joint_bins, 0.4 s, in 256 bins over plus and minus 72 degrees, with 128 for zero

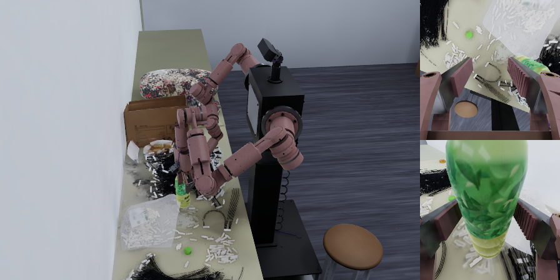R joints -38 106 14 -66 -16 40 70, 388 190 143, 58 74 -35, 79 -61 2, 60. L joints -146 -68 123 -115 -72 129 -109, 380 330 277, 0 0 -100, 46 -89 0, 51. Camera 401 1561 1343, -8 -82 -56, -99 10 0

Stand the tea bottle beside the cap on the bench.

128 128 128 128 128 128 128 62 110 105 145 153 134 120 120 162
